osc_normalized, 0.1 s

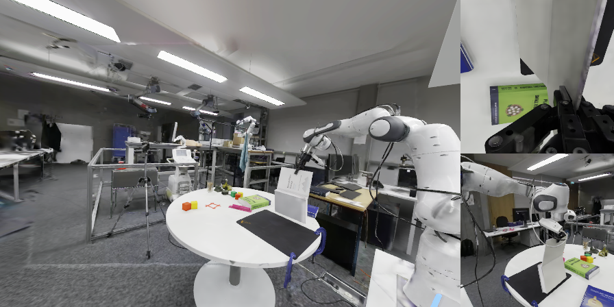R 627 -251 360, 27 28 -92, -2 96 28, 4. Camera 149 871 547, 74 -67 -7, -67 -74 8

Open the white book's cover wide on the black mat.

[0.001, 0.000, -0.012, 0.000, 0.000, 0.000, 1.00]
